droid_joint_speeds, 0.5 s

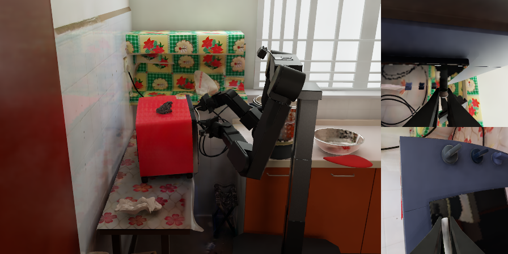R joints -9 2 -17 -121 -73 -67 11, 430 -361 301, 83 -34 -45, -47 4 -88, 11. L joints 19 -8 -66 97 113 4 32, 379 -138 293, 82 -57 3, 1 7 100, 10. Camera 172 1714 949, 13 -93 -34, -99 -14 0

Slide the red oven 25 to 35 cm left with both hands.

[0.00, -0.02, 0.04, -0.02, -0.02, -0.01, -0.08, 1.00, 0.00, -0.05, 0.01, 0.03, 0.02, -0.01, -0.01, 1.00]
